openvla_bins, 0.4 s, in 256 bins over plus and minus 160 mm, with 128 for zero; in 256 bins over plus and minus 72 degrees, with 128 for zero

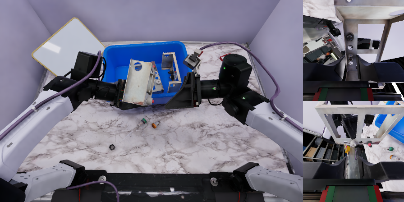R 56 7 505, -100 6 8, 8 1 100, 38. L -26 -7 516, 91 18 37, 19 -98 1, 37. Camera 715, 1 -47 -89

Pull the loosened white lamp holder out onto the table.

110 121 131 128 130 128 130 128 128 128 128 128 128 0
